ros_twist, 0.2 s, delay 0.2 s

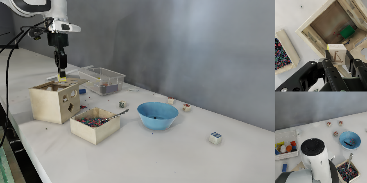R 323 -20 194, -1 -3 -100, 16 99 -3, 29. Camera 66 -736 362, 67 67 -32, 71 -70 5

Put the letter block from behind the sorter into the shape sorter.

twist: {linear: {x: -0.026, y: 0.005, z: -0.009}, angular: {x: 0.00, y: -0.01, z: 0.00}}
gripper: {position: 0.000}
